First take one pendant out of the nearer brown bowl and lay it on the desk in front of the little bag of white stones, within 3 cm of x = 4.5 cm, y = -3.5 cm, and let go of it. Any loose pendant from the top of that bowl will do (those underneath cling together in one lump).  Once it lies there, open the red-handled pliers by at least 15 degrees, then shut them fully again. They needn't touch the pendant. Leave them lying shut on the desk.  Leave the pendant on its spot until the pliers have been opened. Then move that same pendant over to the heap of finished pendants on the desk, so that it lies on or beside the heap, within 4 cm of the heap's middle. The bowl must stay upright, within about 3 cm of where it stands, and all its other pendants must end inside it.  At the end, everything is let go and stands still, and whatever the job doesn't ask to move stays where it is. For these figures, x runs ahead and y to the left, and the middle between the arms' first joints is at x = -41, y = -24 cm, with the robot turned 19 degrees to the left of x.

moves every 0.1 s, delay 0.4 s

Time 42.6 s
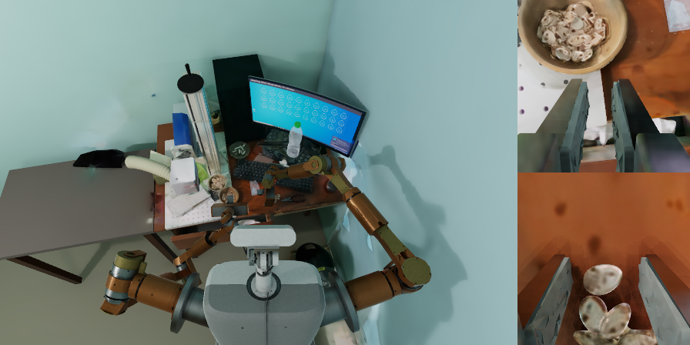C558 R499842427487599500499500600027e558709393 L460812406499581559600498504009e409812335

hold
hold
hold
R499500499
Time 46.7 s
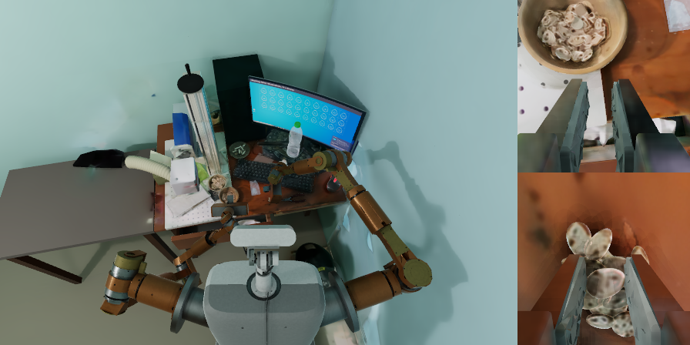C558 R506837429487599500499500600015e561702394 L460812406499581559600498504009e409812335

hold
hold
hold
hold
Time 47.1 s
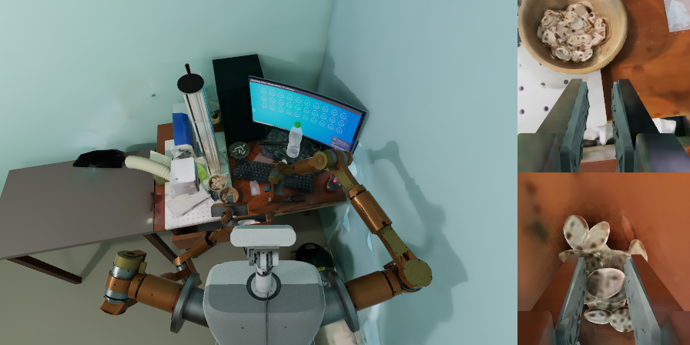C558 R507837429487599500498500600015e562702394 L460812406499581559600498504009e409812335

R500502500
R500504501
R500504500
R500504500
R500502500500500500514
R500501500500500500508
hold
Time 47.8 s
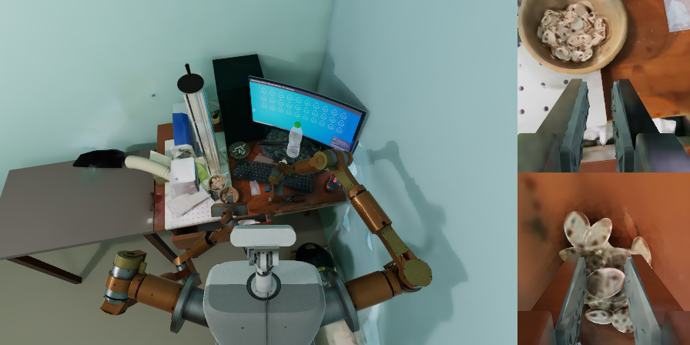C558 R508838429487599500499500600015e562703394 L460812406499581559600498504009e409812335

hold
hold
hold
hold
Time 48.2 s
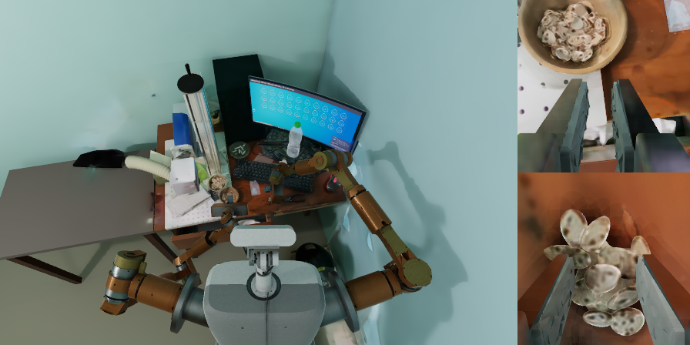C558 R508838429487599500499500600024e562703394 L460812406499581559600498504009e409812335

R500495500
R500491499
R501488500500500500519
R502486500500500500519
R502486500500500500505
R501490500
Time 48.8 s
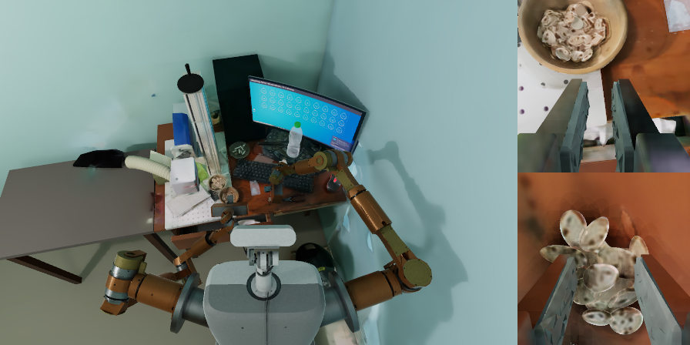C558 R508837429487599500498500600023e562702394 L460812406499581559600498504009e409812335

R502490501500500500520
R504488500500500500520
R505486500500500500505
R504487500e500486496
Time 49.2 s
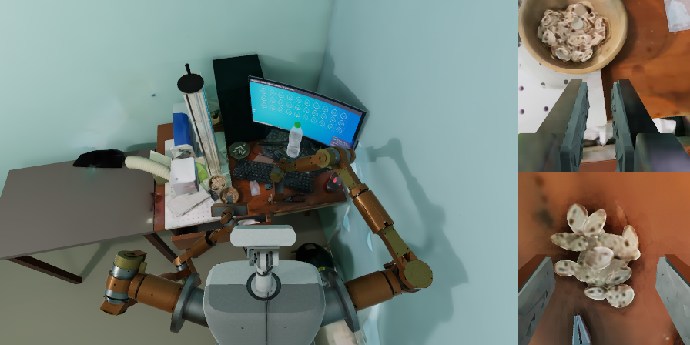C558 R509832429487599500498499600042e563698394 L460812406499581559600498504009e409812335

R502493500e497492497
R501498501
hold
hold
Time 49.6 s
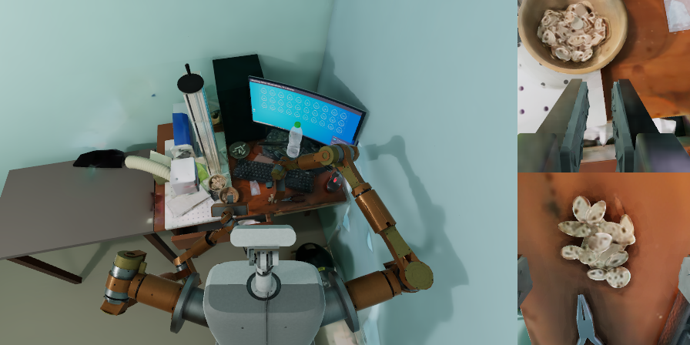C558 R510827429487599500499500600062e565694393 L460812406499581559600498504009e409812335

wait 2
L500500500501499500540
L500500500501499500540
L500500500500500500521
hold
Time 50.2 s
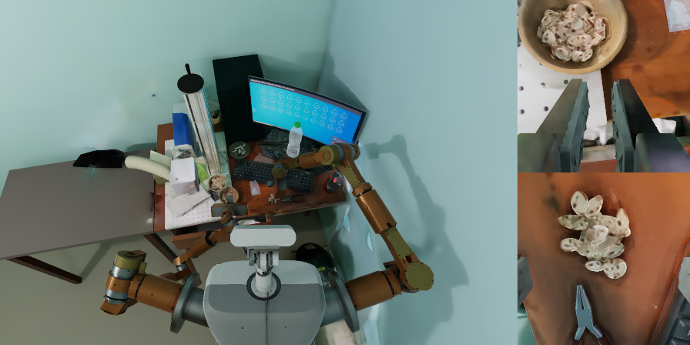C558 R511826430487599500499499600062e565692393 L460812406499581559600498504009e409812335

hold
hold
hold
hold
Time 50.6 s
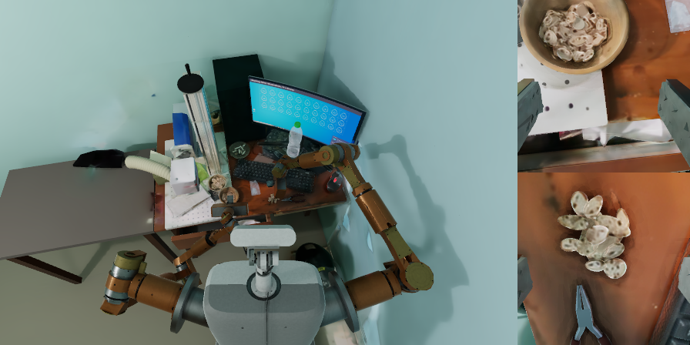C558 R511826430487599500499499600062e565692393 L459812406499581559600498505049e409812335

hold
hold
hold
hold
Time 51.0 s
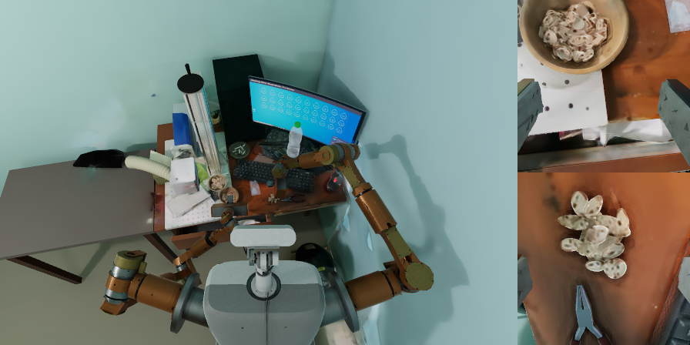C558 R511826430487599500499499600062e565692393 L459812406499581559600498505049e409812335

hold
hold
hold
hold
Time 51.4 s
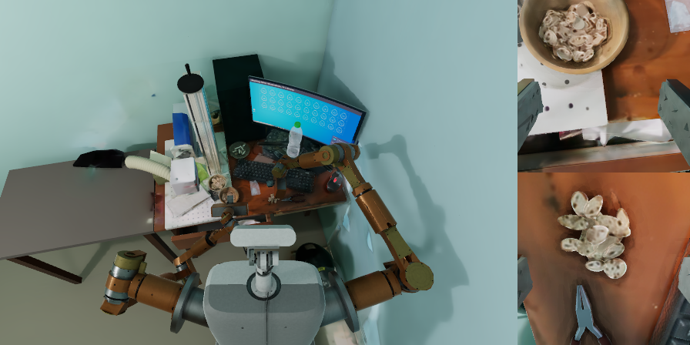C558 R511826430487599500499499600062e565692393 L459812406499581559600498505049e409812335

hold
hold
hold
hold
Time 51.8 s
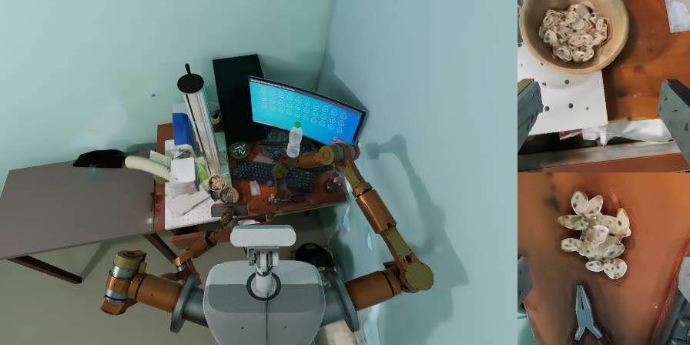C558 R511826430487599500499499600062e565692393 L459812406499581559600498505049e409812335

done
